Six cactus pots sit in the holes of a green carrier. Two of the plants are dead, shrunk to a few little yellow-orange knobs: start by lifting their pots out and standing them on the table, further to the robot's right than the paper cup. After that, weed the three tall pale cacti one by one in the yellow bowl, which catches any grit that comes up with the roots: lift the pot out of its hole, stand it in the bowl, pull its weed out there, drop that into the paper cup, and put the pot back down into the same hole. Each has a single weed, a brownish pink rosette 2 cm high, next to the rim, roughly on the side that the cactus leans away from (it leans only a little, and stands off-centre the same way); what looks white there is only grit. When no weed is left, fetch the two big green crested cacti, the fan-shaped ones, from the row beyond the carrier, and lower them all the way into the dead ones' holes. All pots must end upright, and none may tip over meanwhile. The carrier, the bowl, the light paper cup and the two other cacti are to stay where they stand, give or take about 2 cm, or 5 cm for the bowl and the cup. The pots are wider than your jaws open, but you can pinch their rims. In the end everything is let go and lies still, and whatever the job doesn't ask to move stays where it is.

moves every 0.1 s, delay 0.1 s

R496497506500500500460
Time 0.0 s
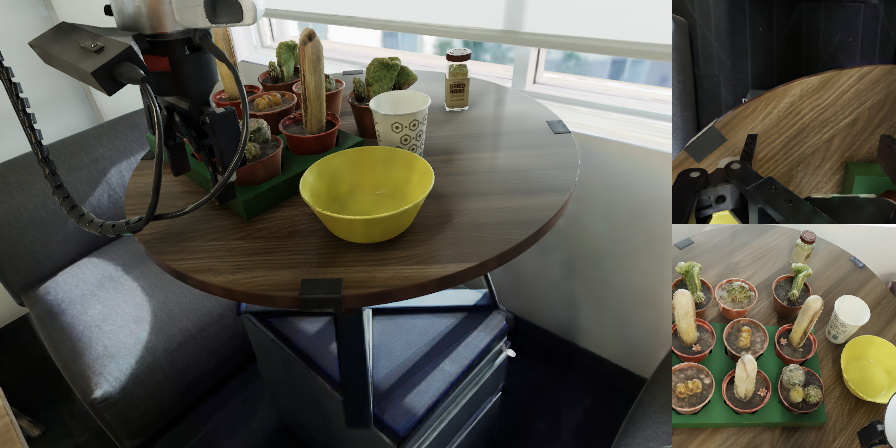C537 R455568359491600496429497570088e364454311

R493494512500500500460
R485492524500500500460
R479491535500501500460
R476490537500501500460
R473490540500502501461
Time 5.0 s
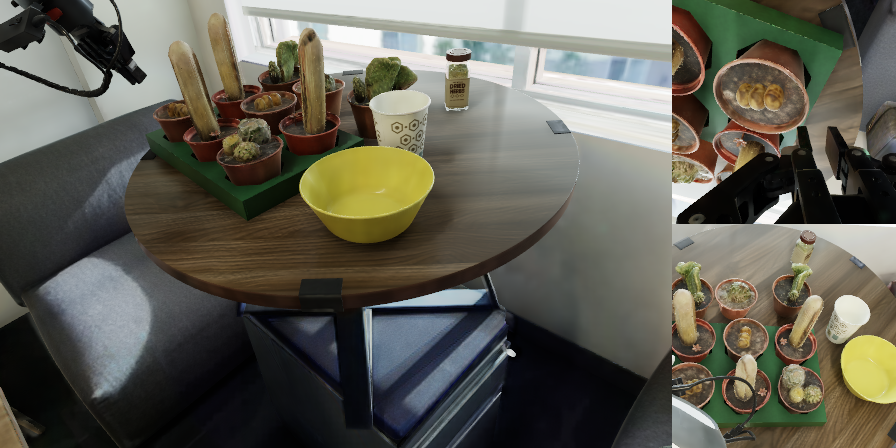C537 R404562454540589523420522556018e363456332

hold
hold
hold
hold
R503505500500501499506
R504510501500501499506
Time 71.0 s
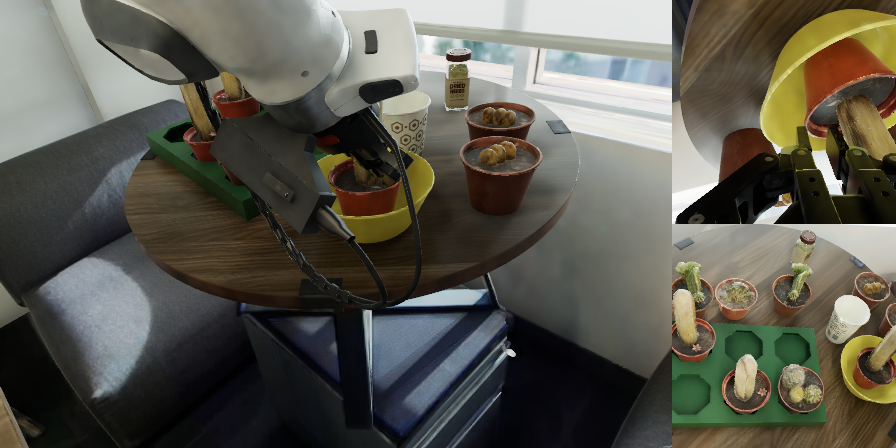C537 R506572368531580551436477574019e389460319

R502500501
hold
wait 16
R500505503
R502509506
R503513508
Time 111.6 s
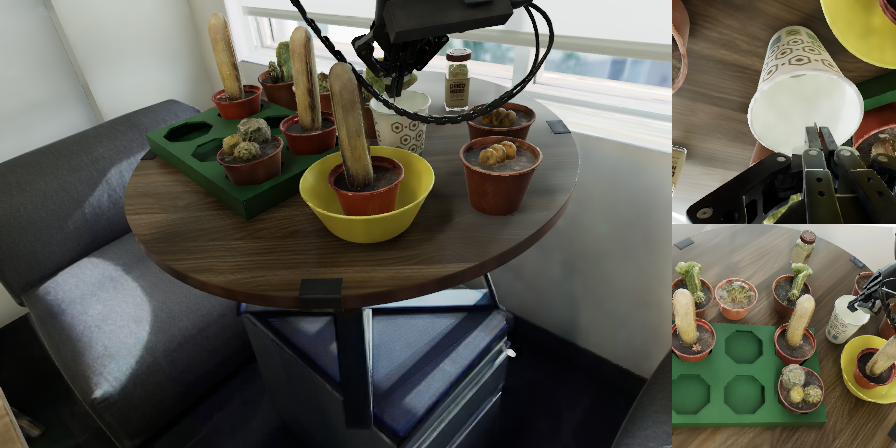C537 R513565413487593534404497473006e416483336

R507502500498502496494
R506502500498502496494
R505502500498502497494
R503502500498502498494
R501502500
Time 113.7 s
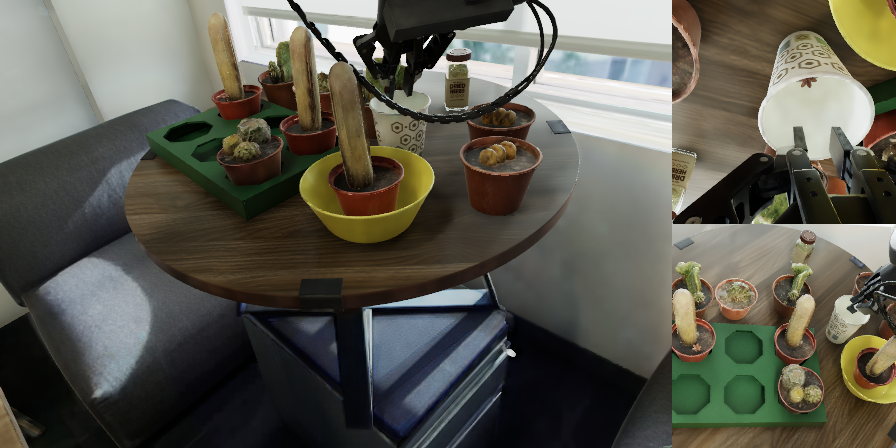C537 R515565413491594532403500475022e416483336

R501485462502504512500
R503489462503504513500
R503497460504504514500
R502503462505504515500
R502509463506504516500
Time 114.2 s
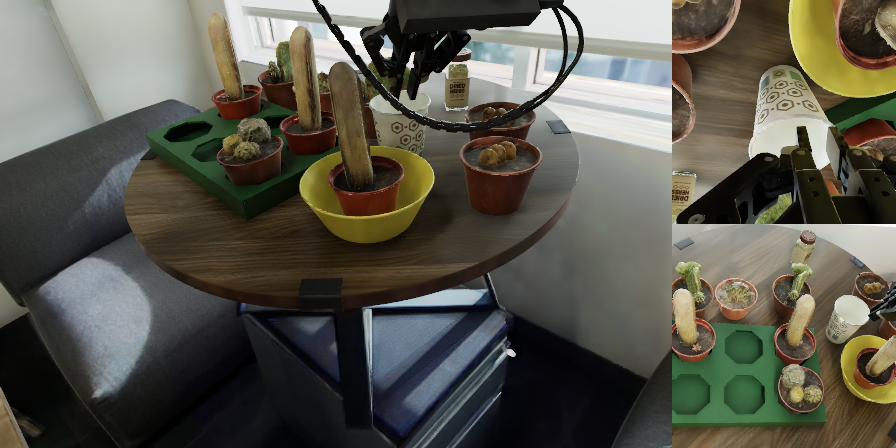C537 R515562399482593532403488481019e417483332

R503508477506503512500
R504511480506501508500
R502511484505499504500
R500510485505498503500
R498509486504497502500
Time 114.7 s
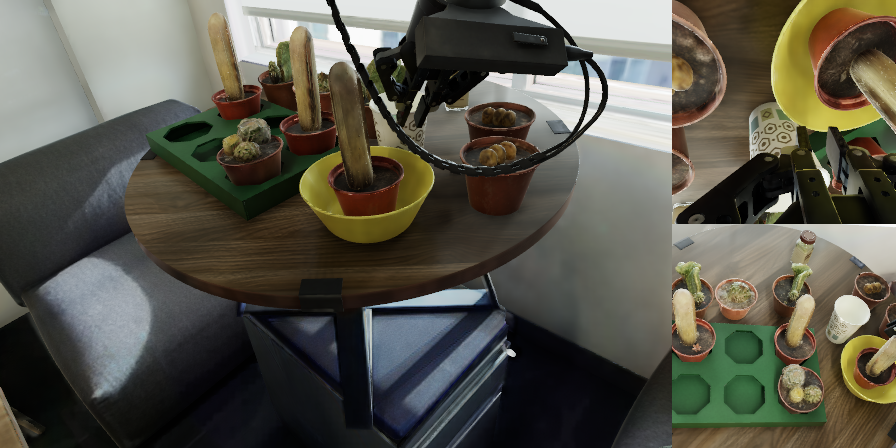C537 R516566387474590534403478486019e421485328

R497508487505497502500
R497506490505498501500
R497505493505498501500
R497505495504498501500
R497505497504498500500
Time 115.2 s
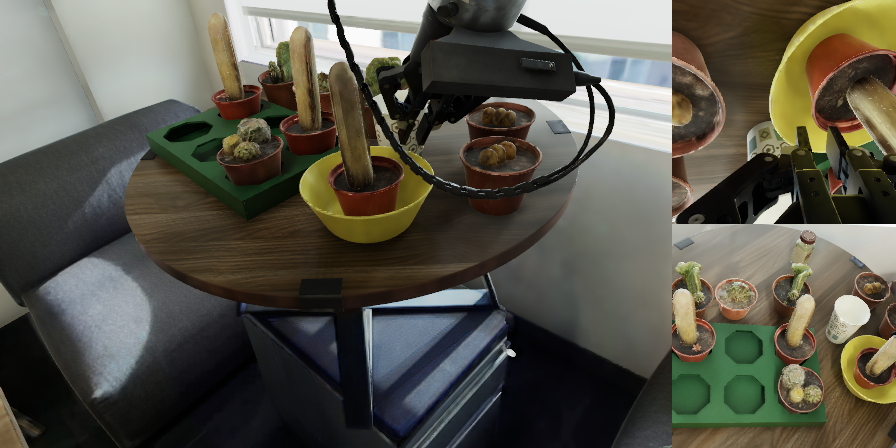C537 R515569382473590534404477485019e421485326

R497506497504498500500
R497507497505498500500
R497505497505498500500
R498502498505499500500
R499500500504499499500
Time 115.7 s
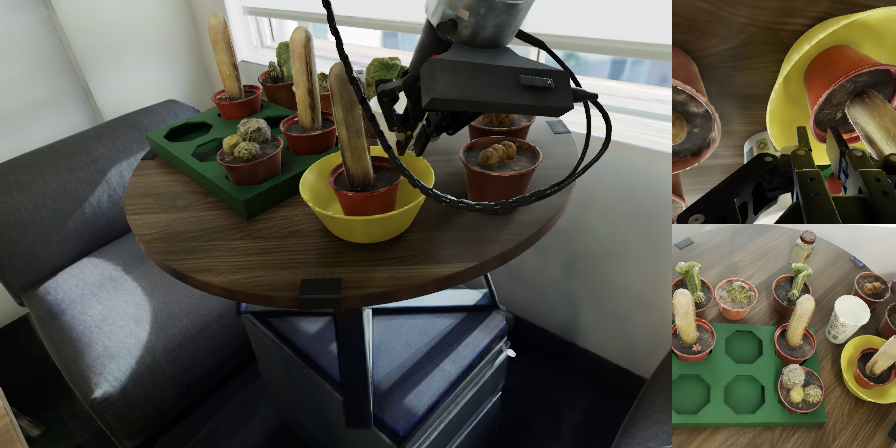C537 R515572380472590534404476485019e421485326

R499498501504499499500
R499497502504498499500
R499497502504498499500
R499497501504499500500
R499498500
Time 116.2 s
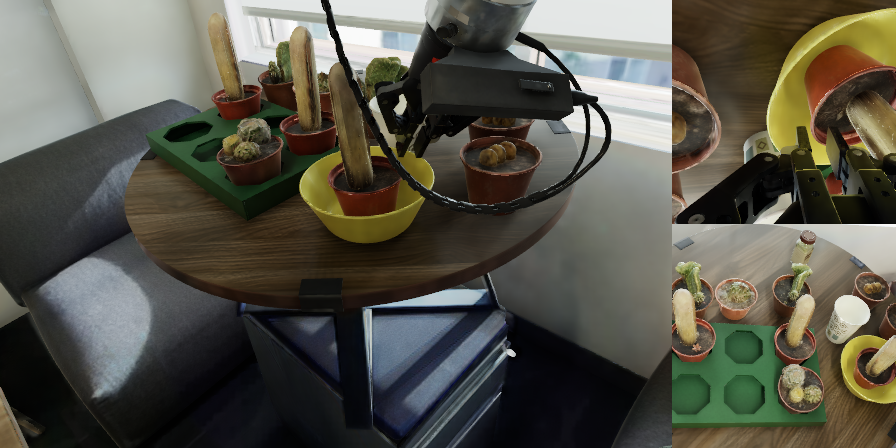C537 R515572380472589536404477484019e421485325

hold
hold
hold
R499500502
hold
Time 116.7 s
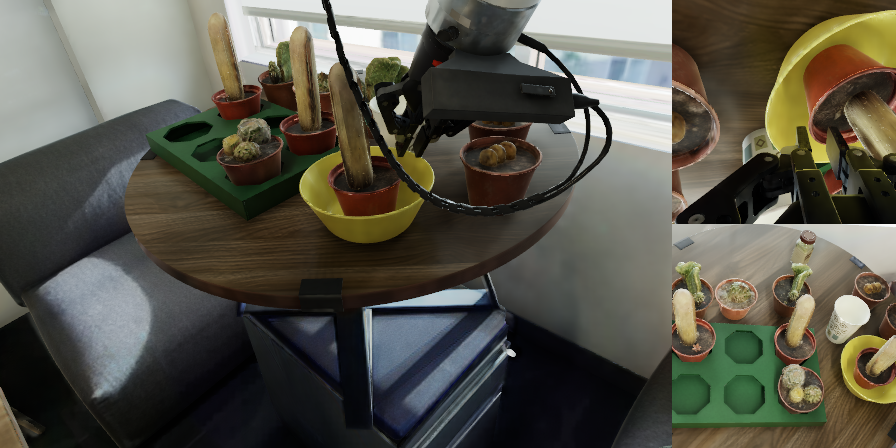C537 R514572380472588538404477483019e421485325

hold
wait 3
R498506502
R496512505
R495515506
R495514506
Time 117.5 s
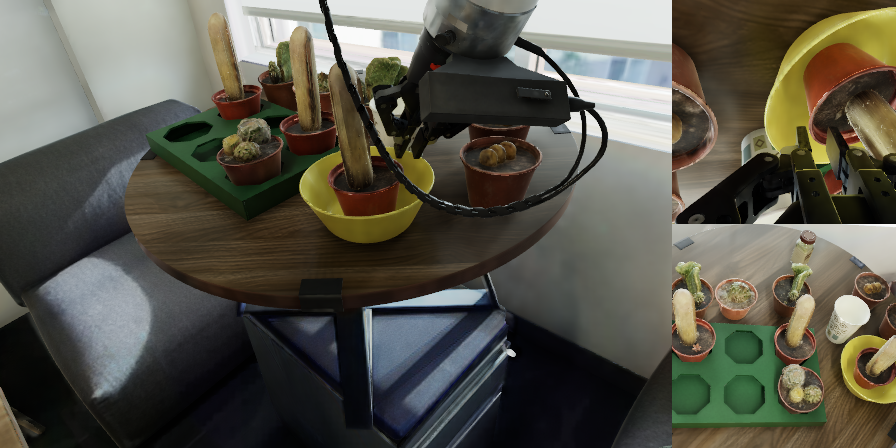C537 R514573381472588538404477483019e421485325

R496512505
R497510505
R497510505
R498509505
R498509505
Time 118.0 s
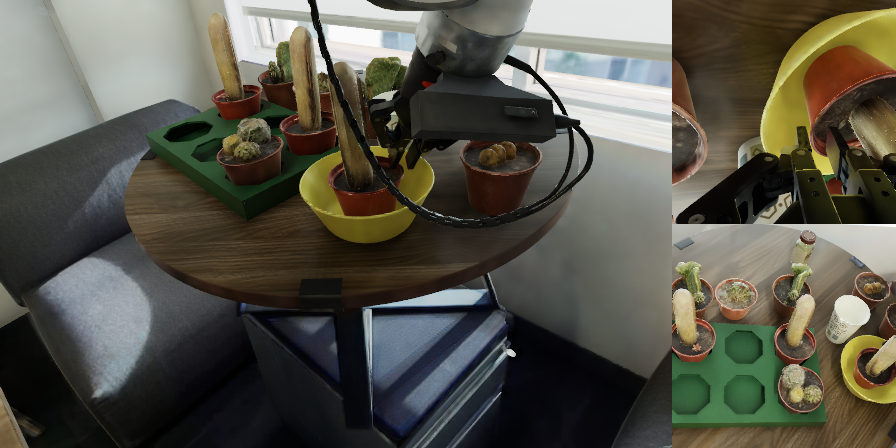C537 R512577382472588538404476483019e421485325

R498508505
R499506505
R500504504
R501502503
R501501503
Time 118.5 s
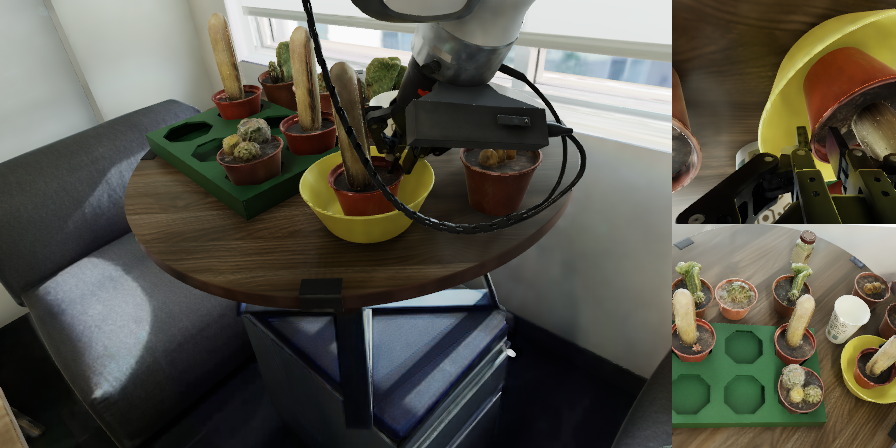C537 R511579383472588538404476483019e421485325

R501501503
R501501502
R501502501499499499481
R502502500499500499481
R502501499499500499483
R501501499500500500492
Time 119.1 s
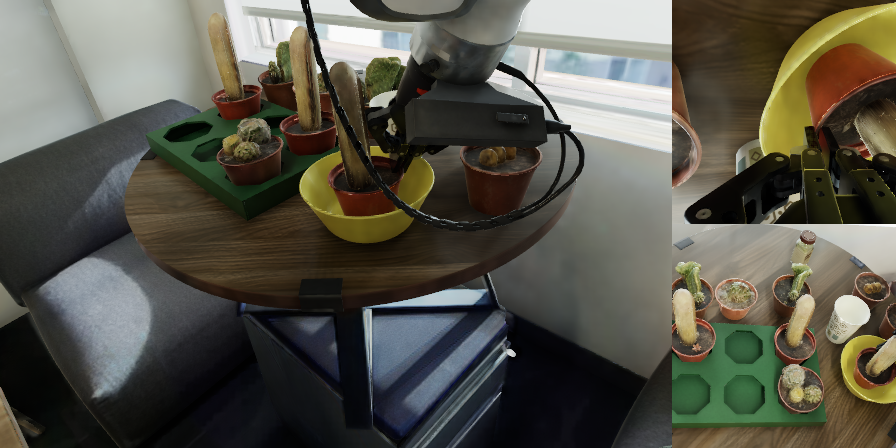C537 R511579384472588538404477483006e420485326

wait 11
R500494499
R500488499
R500478500
R499467500
R494454505
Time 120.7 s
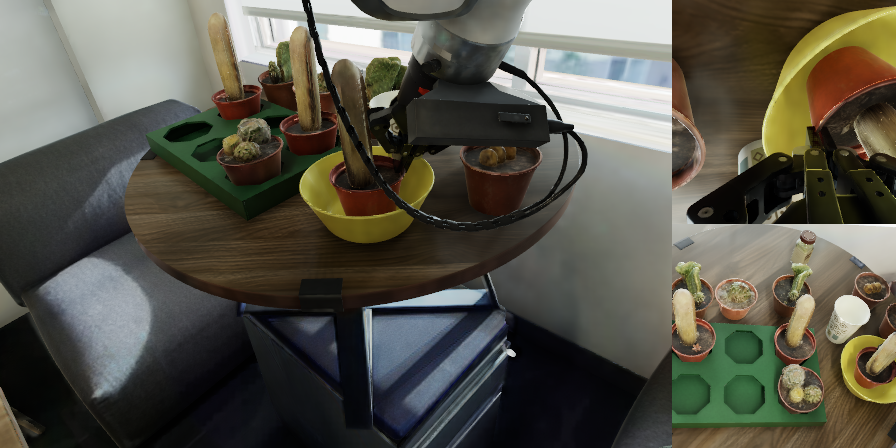C537 R512579384473589538404478483004e420484326

R489444509
R478439518
R469437527
R462445533
R458455535
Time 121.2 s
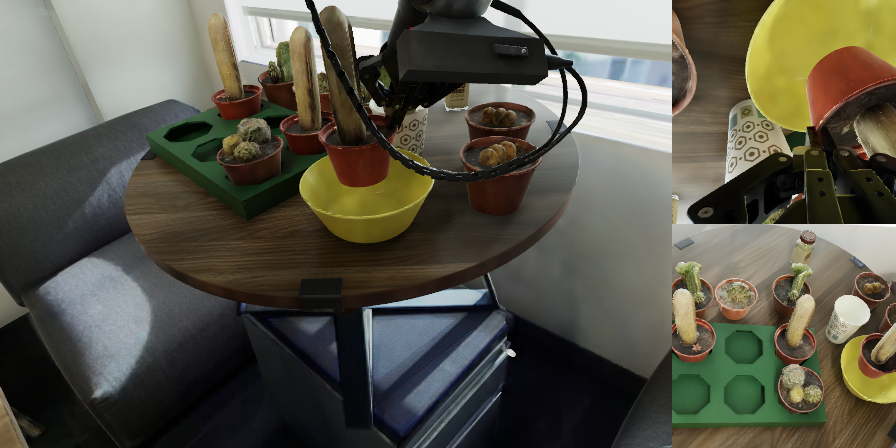C537 R509563388473589538404479481004e416480326

R455463533499502502496
R464475522499503502496
R464478521499503502496
R464479522500503502496
R461477527500503501496
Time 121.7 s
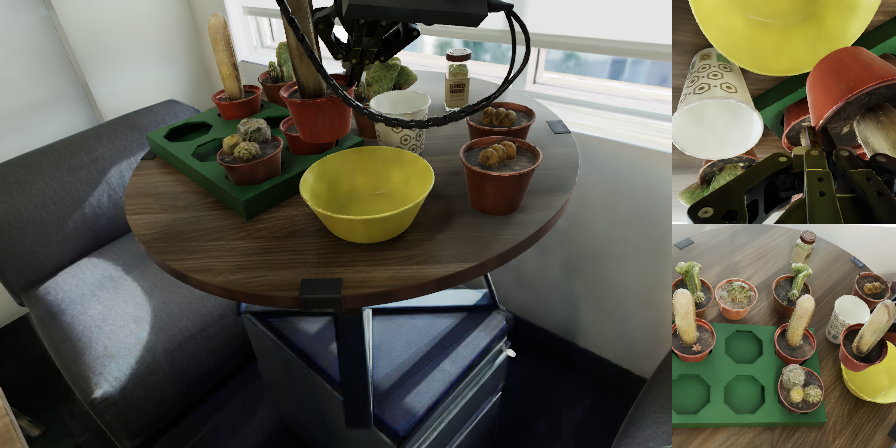C537 R498554399472589536405478480004e408473329

R468480523500504500496
R465480524500504500496
R462480524500504500496
R457480527500504500496
R465483521500503500496
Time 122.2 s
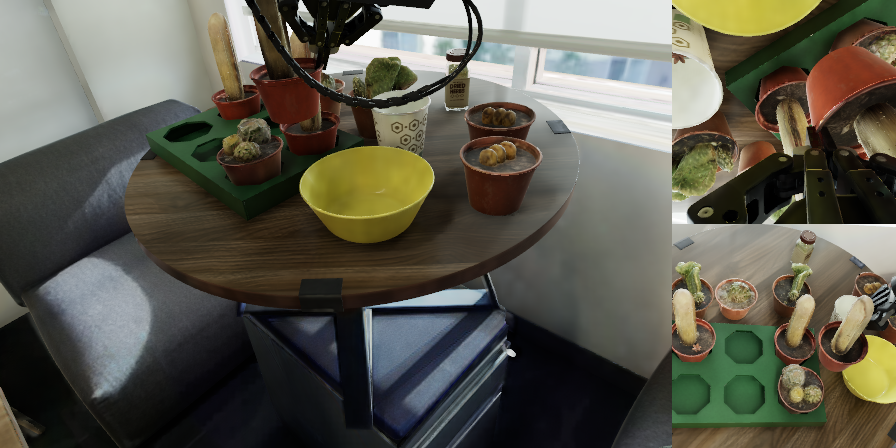C537 R488550406471588537405477480004e402469329

R462483521499503500496
R461484521500503500496
R457484524500504500496
R464486520500504500496
R462488520499504499496
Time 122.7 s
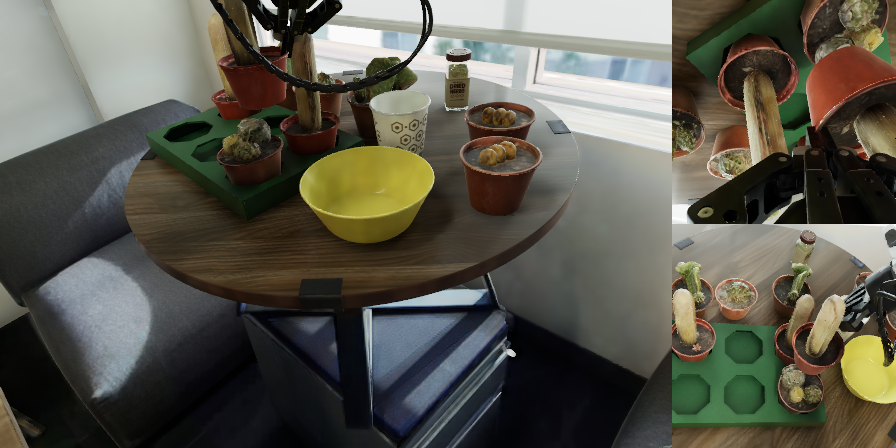C537 R475547416471588537405477480004e395464330

R460489521500504499496
R455490524500504500496
R464490518500503500496
R464498517500503500496
R465506517500504499496
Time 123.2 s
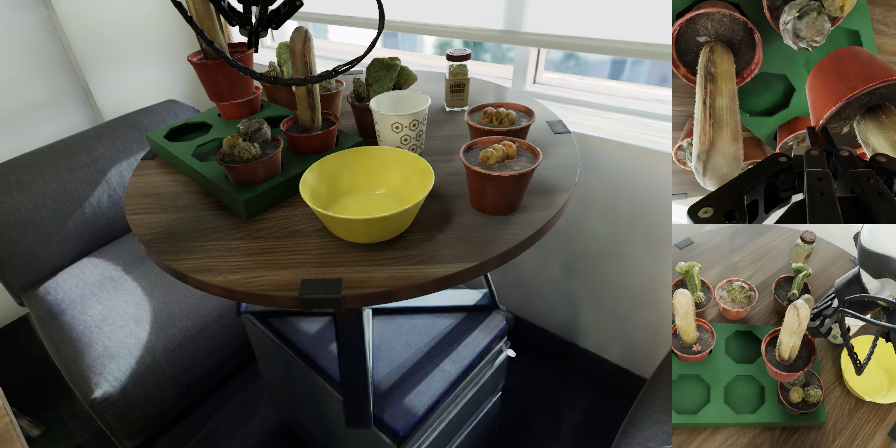C537 R463547424471588537405477480004e388461330

R469508515500504499496
R471518514499503500496
R475523511499503500496
R480526509500503500496
R485521508500503500496
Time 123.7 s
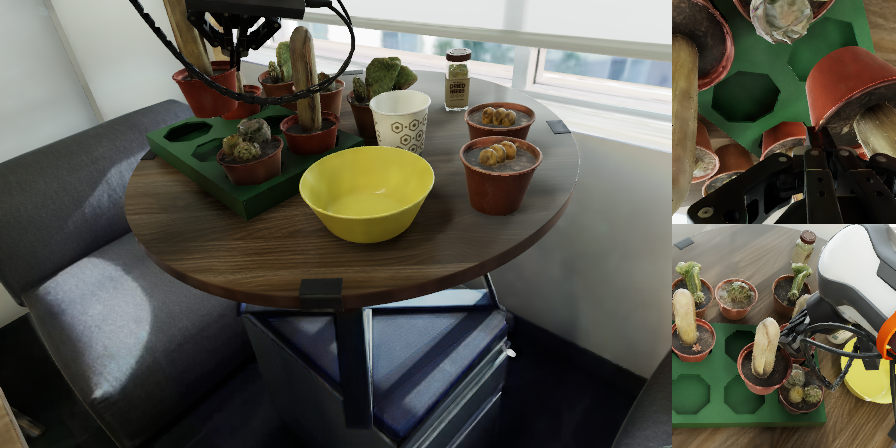C537 R454555428471589536405477480004e385461331

R489518507
R493514508
R495511508
R496509508
R496506508
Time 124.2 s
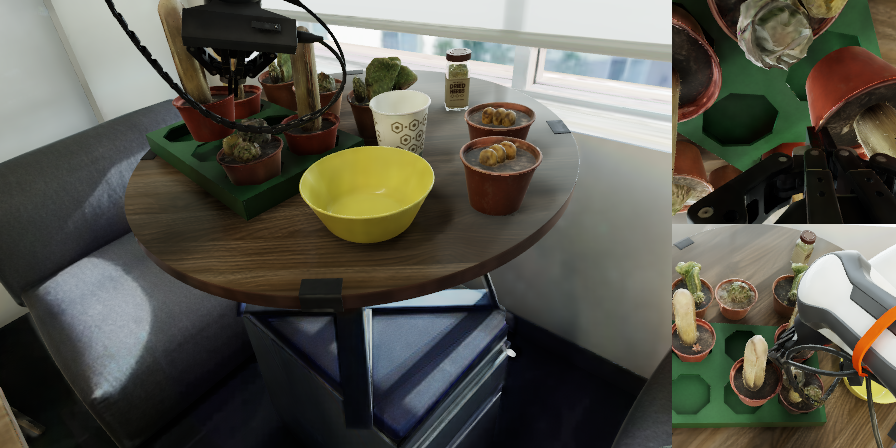C537 R451564428472589536404476483004e386461332

R496504508
R496503508
R496502508
R496502508
R496500509
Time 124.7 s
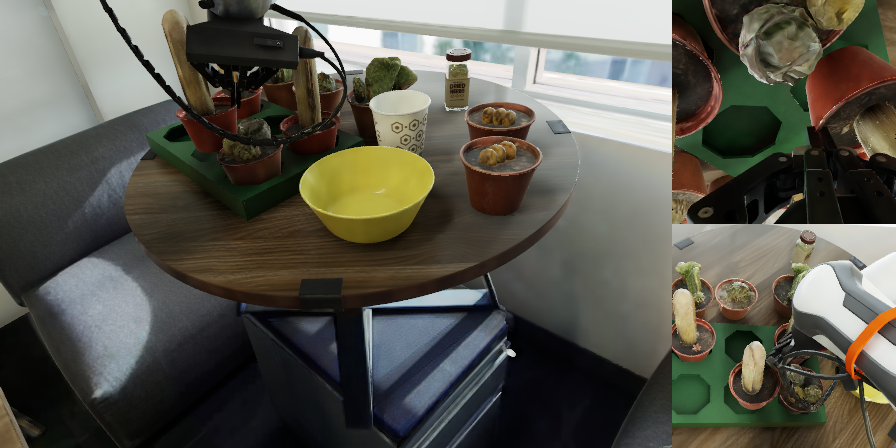C537 R451568428472589536404476483004e387462333

R496498509
R496495509
R496493508
R496492508
R496492508
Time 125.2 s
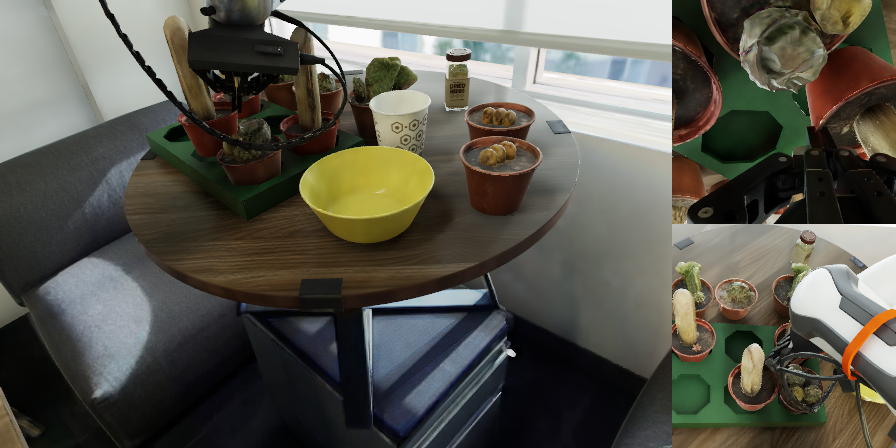C537 R451570429472589536404476483004e388462334

R497493506
R498493504
R500494501
R501495499
R501497498
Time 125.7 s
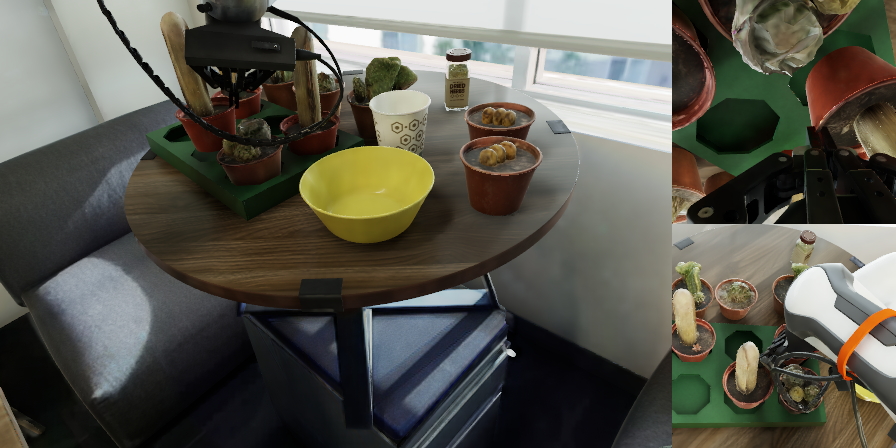C537 R450569431472589537404477482004e387462334

R501498498
R500500498
hold
hold
R498501499
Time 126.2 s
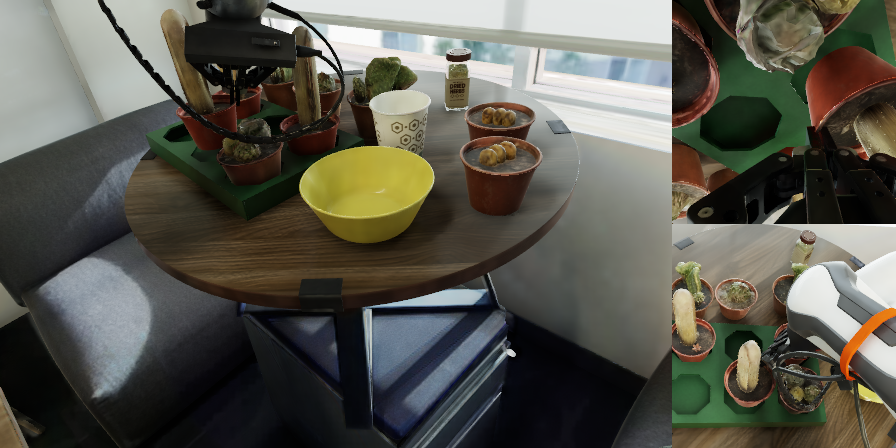C537 R450568431473589537404478483004e387462333

R498501499
R498501499
R498501499
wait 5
R500507501
R500514502
R500520502
R502523503
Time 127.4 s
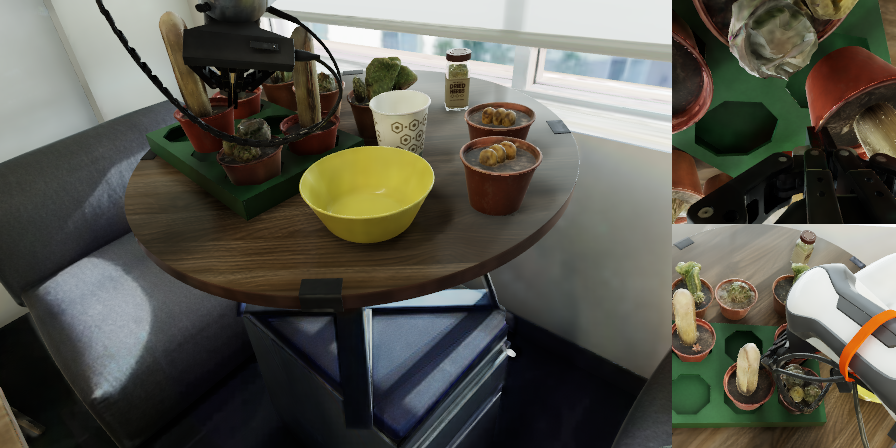C537 R449570430471589537404476483004e387462333

R504522504
R505520505
R505517505
R504514505502500498496
R504514504502499498496
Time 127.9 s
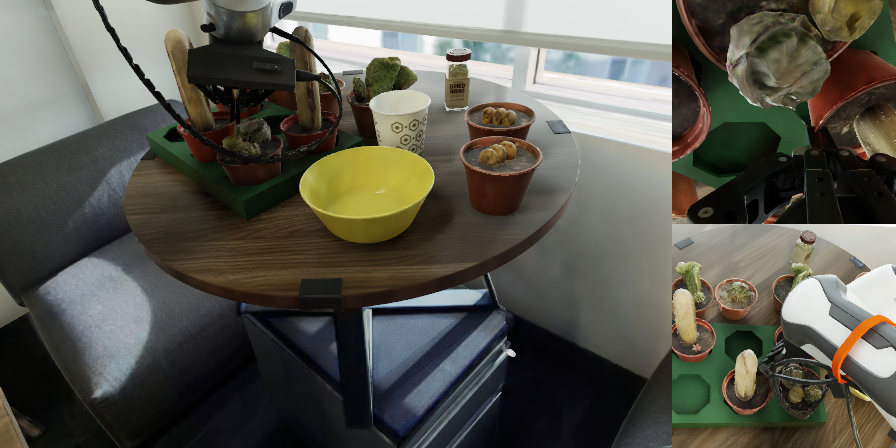C537 R449576430471588536405475484004e390463335

R503514504502499497496
R503513504502498497496
R503511504502498497496
R503508503501498498496
R503507503501498498496
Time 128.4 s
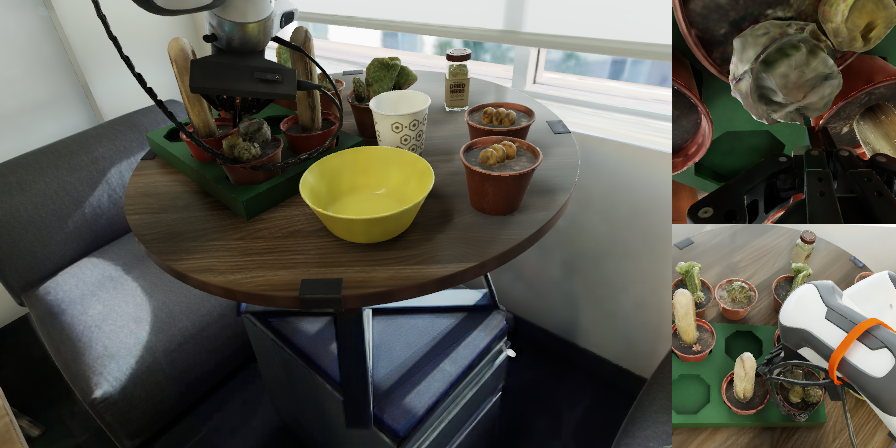C537 R449578430471588537404475485004e391464335

R503506503501498498496
R503506503501498498496
R503505503
R502504503
R502503503
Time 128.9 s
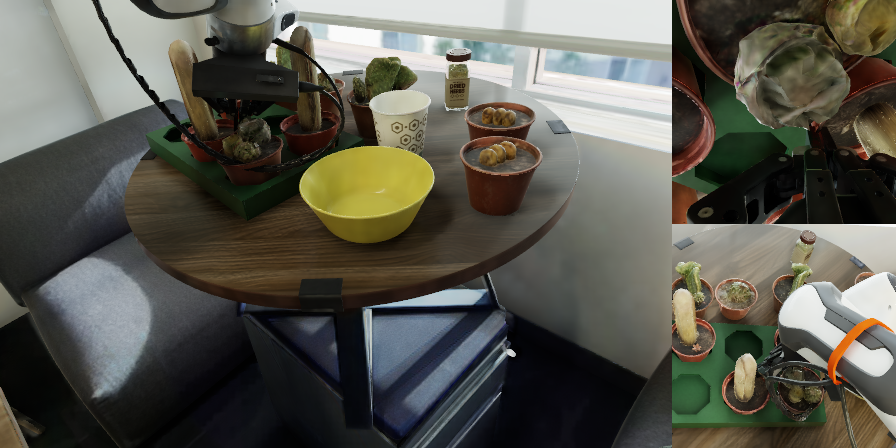C537 R449579430471588537404476483004e391464335

R502503503
R501503502
R501503501
R501503501
R500502500500500500515
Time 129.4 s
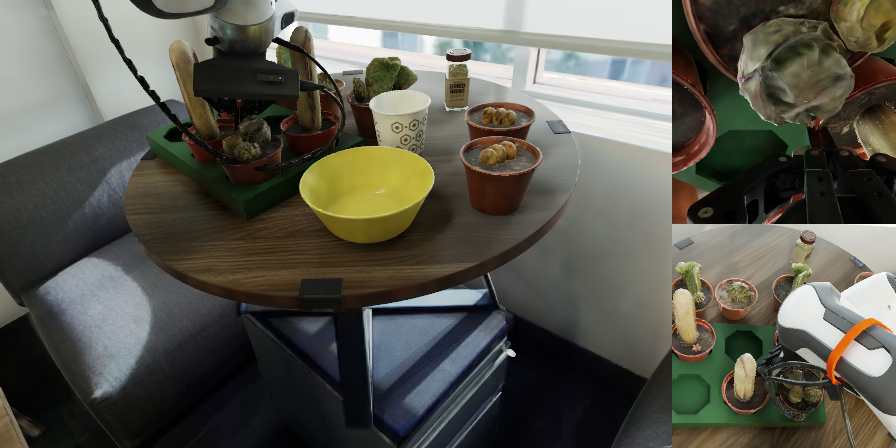C537 R450579431472588537404477483004e391464336

R500500499500500500515
R500499499500500500514
R499498498500500500505
R503487493
R506476488
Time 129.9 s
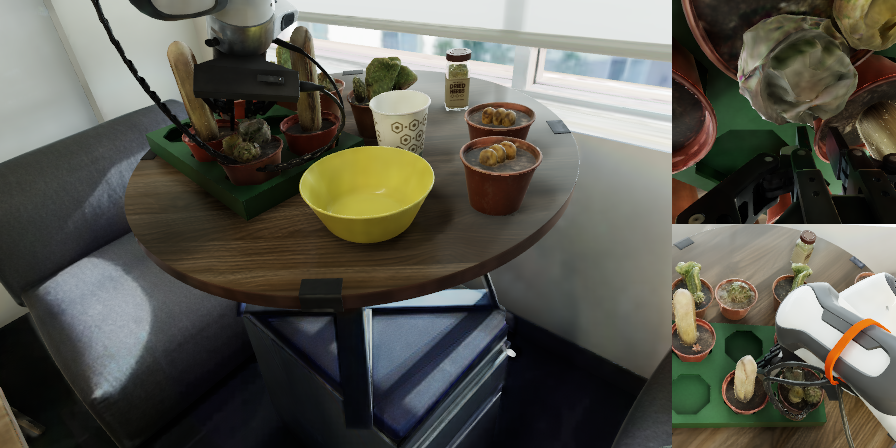C537 R450580431472588537404477483019e391464336

R509458482
R508442477
R499435484
R491435492
R487444512
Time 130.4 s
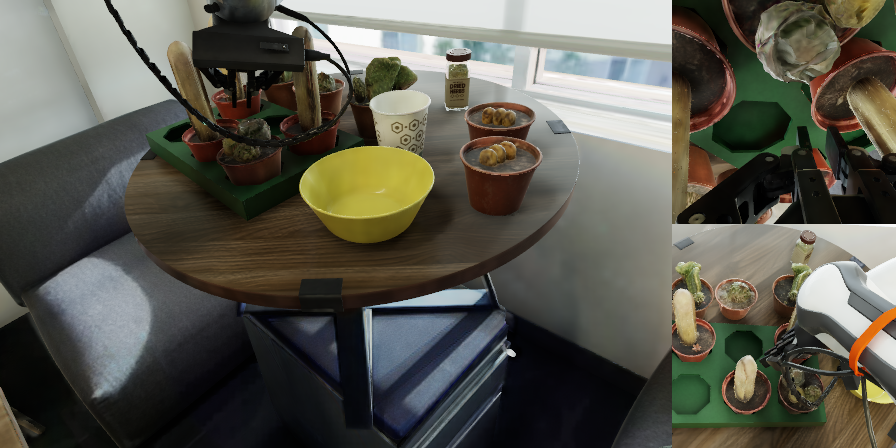C537 R453566429473588539404479482018e387462333

R486453528497501502500
R492469538494500502500
R500482541491499503500
R508492542489498504500
R512498530491499504500
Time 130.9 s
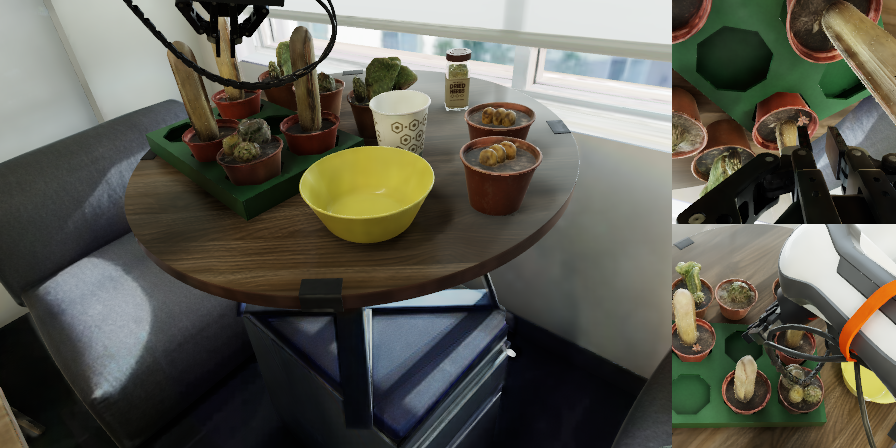C537 R449551440473588539404479482018e384461334

R517506530490499504500
R519511531490499504500
R520513536488498504500
R517510529490499503500
R517517528490499503500
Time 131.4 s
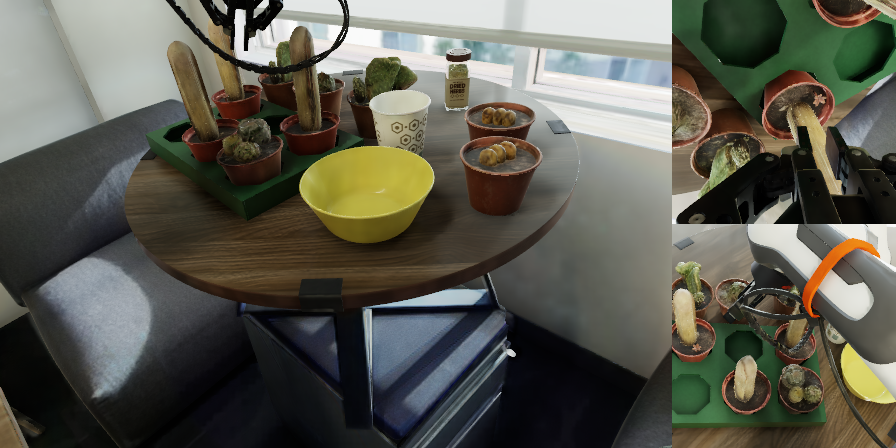C537 R452553455469590530406474480018e396471345

R517523525490500503500
R517525524490500502500
R516522519491500502500
R512522513492501501500
R509519507494502500500
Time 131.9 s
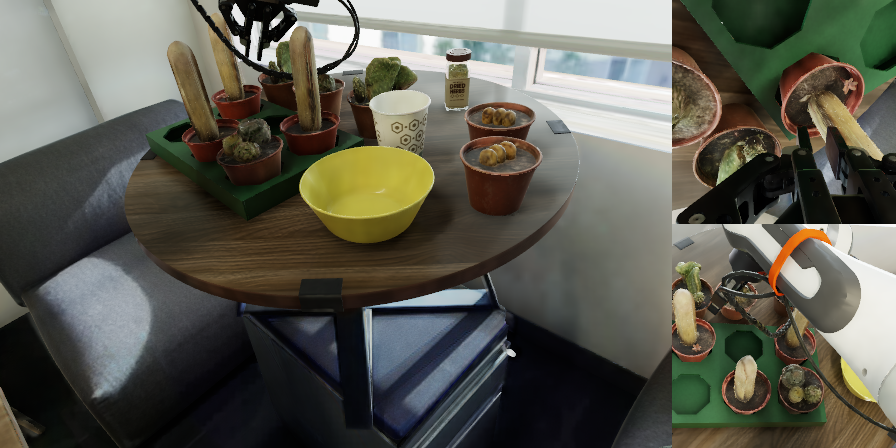C537 R454562466465591523407470479018e405485356

R507516502494502499500
R506512499495502499500
R506509497495502499500
R507508496495502498500
R507508496495502498500
